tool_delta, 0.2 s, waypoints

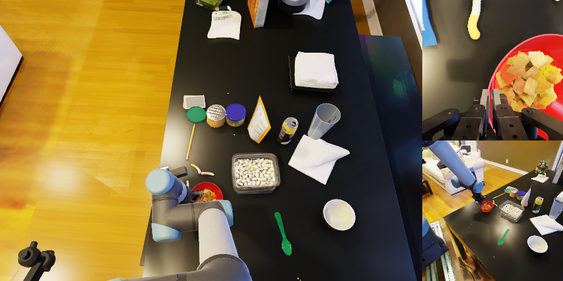R -74 1044 283, 25 97 6, 94 -26 23, 3. Camera 1116, 0 89 46, 100 0 0

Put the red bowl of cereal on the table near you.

R414485503498495521497
